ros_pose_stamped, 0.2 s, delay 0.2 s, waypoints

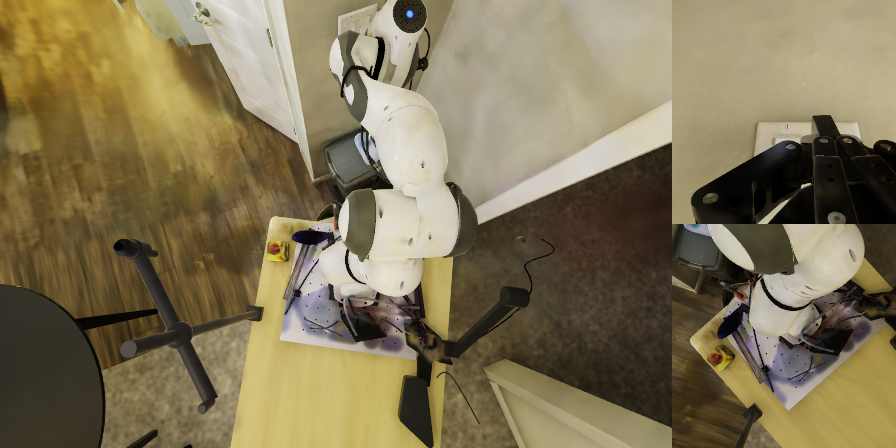R 584 66 351, 46 21 -86, -45 89 -3, 0. Camera -108 66 1208, 19 3 -98, 13 -99 0
pose: {position: {x: 0.5835, y: 0.0660, z: 0.3506}, orientation: {x: -0.227, y: 0.938, z: 0.049, w: 0.257}}
gripper: {position: 0.0000}

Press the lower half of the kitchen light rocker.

pose: {position: {x: 0.6052, y: 0.0848, z: 0.3503}, orientation: {x: -0.235, y: 0.937, z: 0.055, w: 0.253}}
